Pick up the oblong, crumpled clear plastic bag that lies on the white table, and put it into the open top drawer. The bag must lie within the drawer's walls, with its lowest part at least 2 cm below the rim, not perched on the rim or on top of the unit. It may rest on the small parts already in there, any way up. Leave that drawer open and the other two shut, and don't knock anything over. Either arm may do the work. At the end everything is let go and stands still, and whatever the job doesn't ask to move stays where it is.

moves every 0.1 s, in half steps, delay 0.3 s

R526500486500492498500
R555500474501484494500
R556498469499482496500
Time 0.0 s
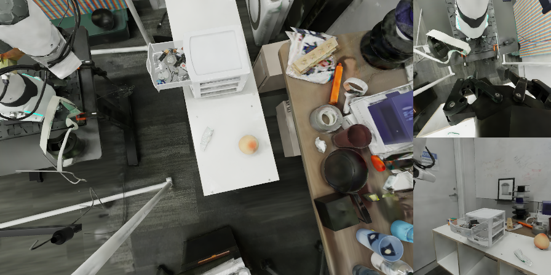C582 R387666329471594516504485599088e293562309

R569500461499478496500
R579502458499476496500
R590502454499472494500
R573502463499478496500
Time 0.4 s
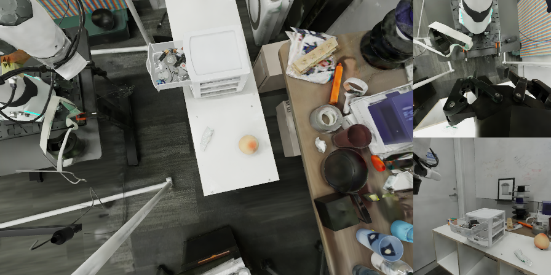C582 R392666326473595515498484599088e297560309

R575504463499476496500
R581506460499474496500
R589506457499472494500
R573504463499478496500
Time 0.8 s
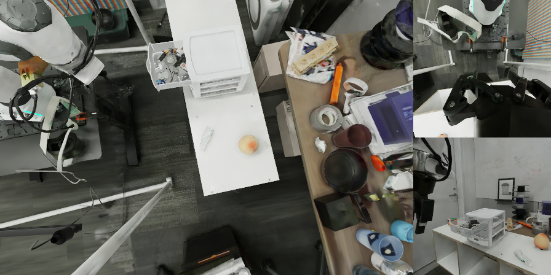C582 R403666321475596512486484598088e307557310

R575508463499476496500
R581508462499474494500
R591510456499472494500
R574508465497476496500
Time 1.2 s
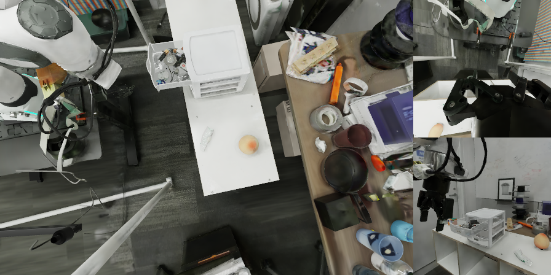C582 R412666316477597510476485596088e316556310

R575512463497476496500
R581514462497474494500
R591514456499472492500
R573512463497476494500
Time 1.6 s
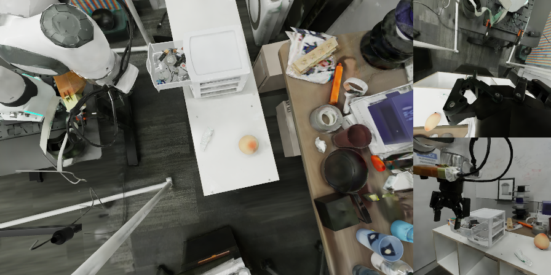C582 R424667310480598508464485592088e327555311

R575514463497476496500
R580518464499474494500
R591520460499472494500
R574518467499478496500
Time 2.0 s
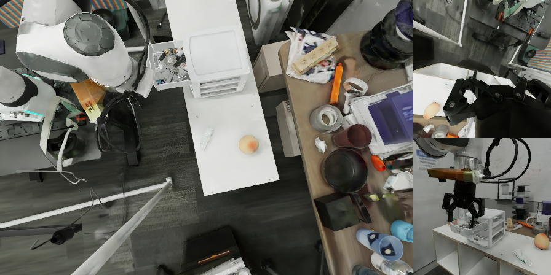C582 R435669305483598505453487587088e336556312

R576520468501478496500
R582524468501476494500
R592526466503472491500
R575522471503478493500
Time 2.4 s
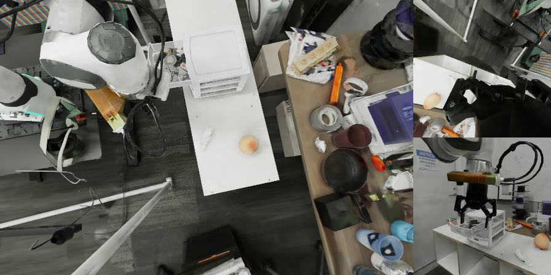C582 R446671300485599502442490581088e346558313

R576526470503478493500
R580528468503478493500
R590532464503474493500
R575528471503480495500
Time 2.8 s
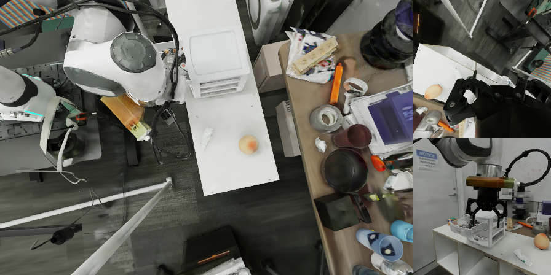C582 R455674296489599500433492574088e354560314

R577534472503478493500
R581538474505476493500
R589542473505474491500
R573534477503478493500
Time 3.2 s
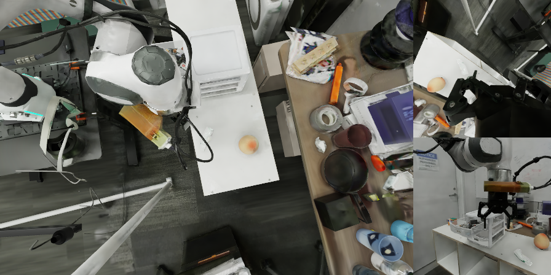C582 R465677291492600499425494566088e362564314

R575542477503478493500
R580546478505478493500
R584550477505476491500
R572544481505480493500
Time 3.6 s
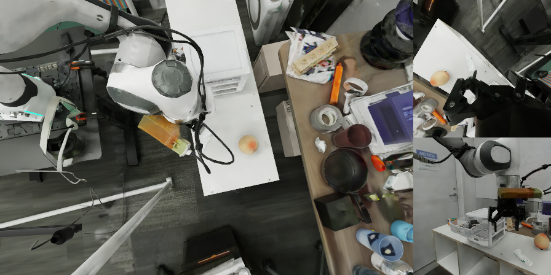C582 R477683286496600498417497556088e372570314

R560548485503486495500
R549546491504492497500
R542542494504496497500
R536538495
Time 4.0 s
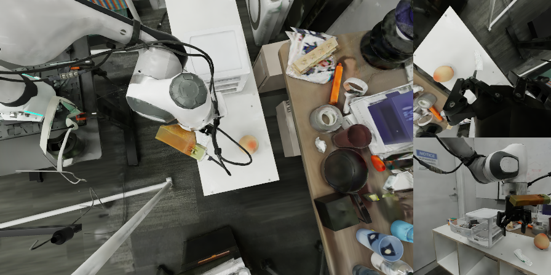C582 R486689283499600498412500547088e380576312

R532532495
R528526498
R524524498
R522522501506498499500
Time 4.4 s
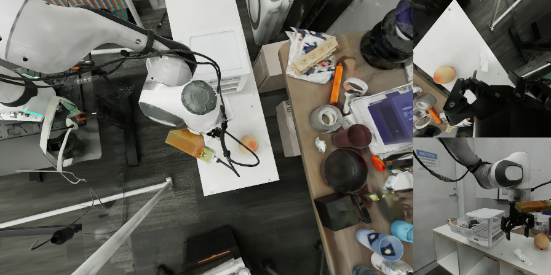C582 R491694281499600498411500546088e385581312

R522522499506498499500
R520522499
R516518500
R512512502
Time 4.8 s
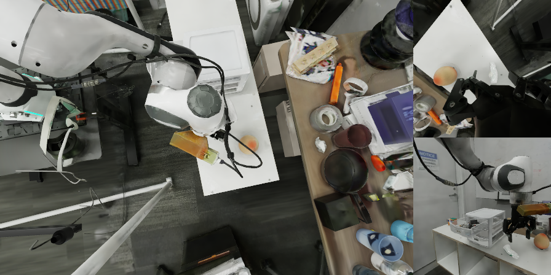C582 R493697281499600498411500546088e387584311

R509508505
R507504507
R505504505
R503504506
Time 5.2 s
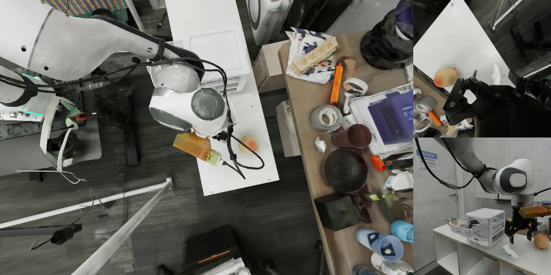C582 R495699280499600498411500546088e389586311

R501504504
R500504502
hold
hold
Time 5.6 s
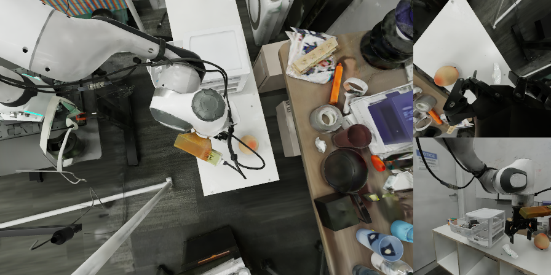C582 R495699280500600499411500545088e389586310

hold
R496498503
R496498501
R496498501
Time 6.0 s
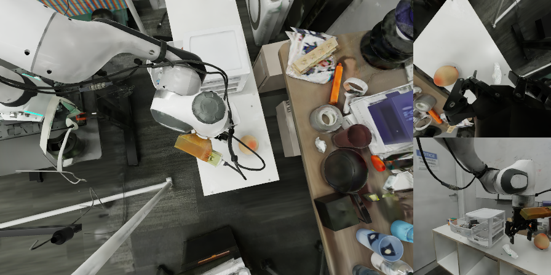C582 R496700280500600500411500545088e390587310

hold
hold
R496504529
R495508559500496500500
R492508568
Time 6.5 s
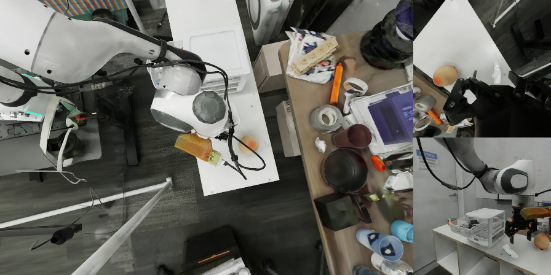C582 R496700281499600500411499545088e390587310

R488532570
R485552563498498498500
R486554544
R491570524495502497500
